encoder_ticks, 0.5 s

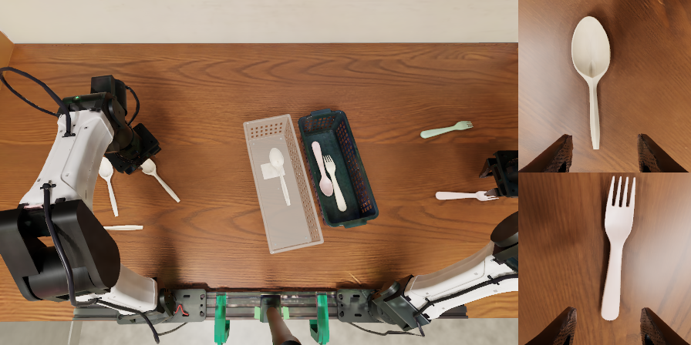R joints -44 115 93 -67 -2 43, 273 -520 87, 1 2 -100, -100 -3 -1, 41. L joints 8 100 80 -65 2 -33, 329 300 102, 4 -2 -100, 68 -73 4, 42. Camera 64 32 786, 33 0 -95, 0 -100 0
1546,3361,3111,1280,2031,2542,41,2136,3183,2954,1314,2068,1672,42

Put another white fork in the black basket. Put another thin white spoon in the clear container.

1531,3372,3116,1284,2042,2551,42,2149,3208,2933,1323,2055,1683,42
